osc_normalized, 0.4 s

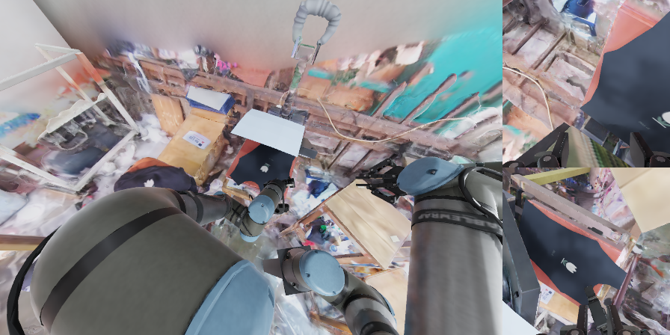R 231 -422 348, 45 34 -82, -89 14 -43, 20. L 367 -234 145, 61 -54 -58, 25 83 -51, 58. Camera 53 5 747, 55 -12 -83, -12 -99 7

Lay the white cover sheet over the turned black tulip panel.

[0.000, 0.000, 0.000, 0.000, 0.000, 0.000, 0.55, -0.183, 0.245, 0.229, -0.369, 0.075, 0.224, -0.31]
